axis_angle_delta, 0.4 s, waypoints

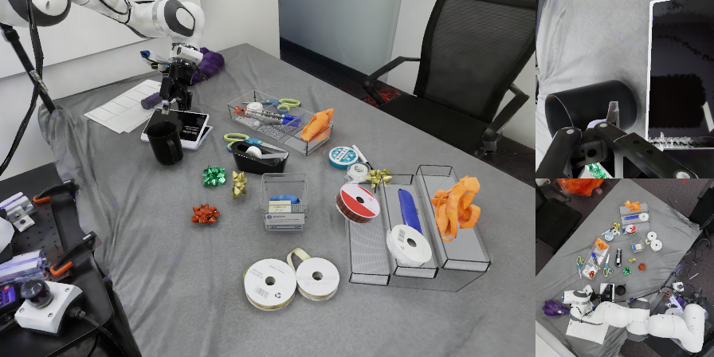R 524 206 60, -57 -44 -70, 55 43 -72, 84. Camera 274 -721 606, 39 63 -67, 82 -57 -5

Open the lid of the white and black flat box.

position: 0.3 0.1 -0.3; rotation: 0.18 -0.96 0.20 0.7; gripper: 8.4
